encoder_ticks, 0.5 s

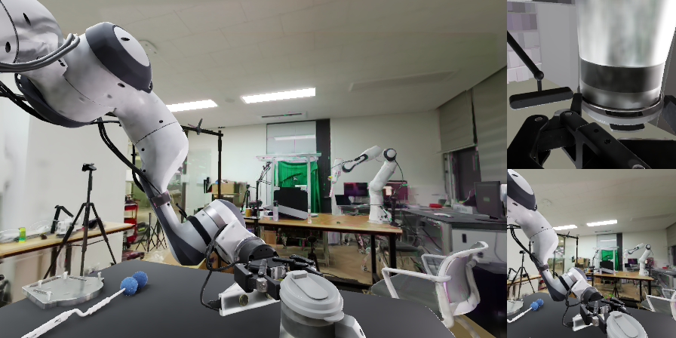R joints 26 58 -31 -102 -38 86 143, 414 -251 236, -64 -77 4, 77 -64 0, 78. Camera 83 -318 386, 91 41 9, 41 -91 1
2348,2704,1691,885,1617,3032,3674,78

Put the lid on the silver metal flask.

2344,2722,1698,901,1630,3034,3681,39
